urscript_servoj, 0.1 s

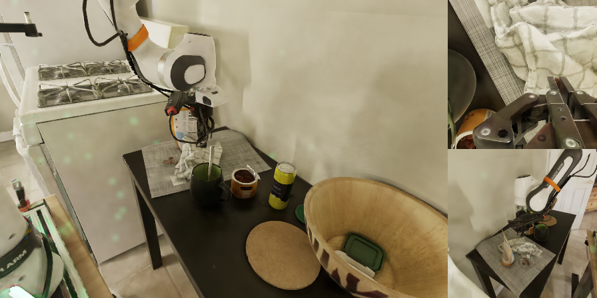R joints 15 16 -5 -131 2 150 51, 541 97 110, 5 2 -100, 68 73 5, 10. Camera 105 -426 519, 61 59 -53, 72 -70 5
servoj([0.2646, 0.2775, -0.0874, -2.2806, 0.0425, 2.6229, 0.8905])
rq_move(227)

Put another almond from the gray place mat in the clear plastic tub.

servoj([0.3009, 0.1700, -0.0674, -2.4306, -0.0180, 2.7187, 0.8632])
rq_move(254)
